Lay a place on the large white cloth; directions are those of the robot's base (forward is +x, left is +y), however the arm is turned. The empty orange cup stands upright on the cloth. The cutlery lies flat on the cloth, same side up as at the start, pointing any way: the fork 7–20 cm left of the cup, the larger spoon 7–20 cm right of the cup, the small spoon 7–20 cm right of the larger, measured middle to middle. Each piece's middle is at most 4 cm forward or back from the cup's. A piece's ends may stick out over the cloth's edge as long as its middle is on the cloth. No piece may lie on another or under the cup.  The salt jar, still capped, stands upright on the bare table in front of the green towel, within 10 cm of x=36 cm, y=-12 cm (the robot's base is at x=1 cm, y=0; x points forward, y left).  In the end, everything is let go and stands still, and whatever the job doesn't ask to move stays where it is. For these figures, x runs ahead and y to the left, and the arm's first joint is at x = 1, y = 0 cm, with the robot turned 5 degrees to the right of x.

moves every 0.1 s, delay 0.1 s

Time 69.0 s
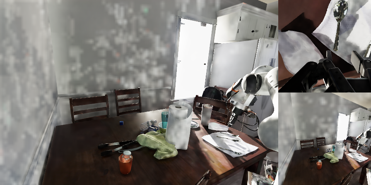C513 R692628514478596517444503417040e651521405

R439452429493500496523
R435471421494501495513
R434483418495501495500
R434493417496501494500
R436496419497501494500
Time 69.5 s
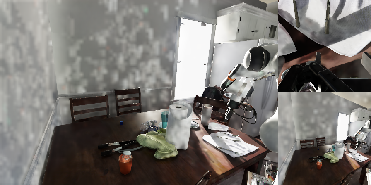C513 R666610494479597513446499416073e636492389

R437496422497501494500
R437495426498502494500
R436493430498502494500
R435492434499501494500
R433492437500501495500
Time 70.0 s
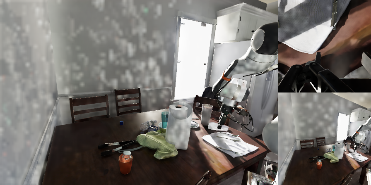C513 R639611467483598508446497416073e625477370

R432491441500501495500
R431491444500502495500
R431491447501502495500
R430491451501502495500
R429492454501502496500
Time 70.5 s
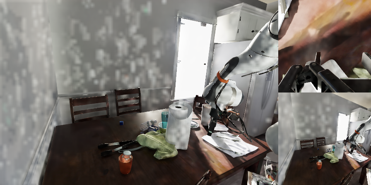C513 R610611444487599505446497416073e619471352

R427492458501502496500
R425492462501502496500
R422492467501501496500
R419492470501501497500
R417493474501502497500
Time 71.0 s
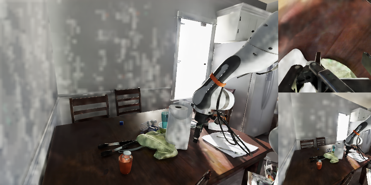C513 R580610426492600503446498416073e615469340

R415494477500502497500
R411494483500502497500
R406495489499502498500
R401497494497502498500
R398499498496502497500
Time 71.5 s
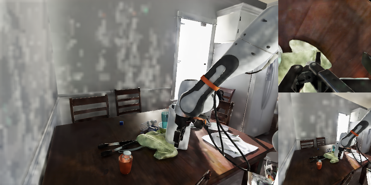C513 R550609413495600505446502416073e610470339

R396501503495502497500
R394503507495502497500
R393507510495503498500
R393510511495503497500e444538565
R398517512496503497500e440544559
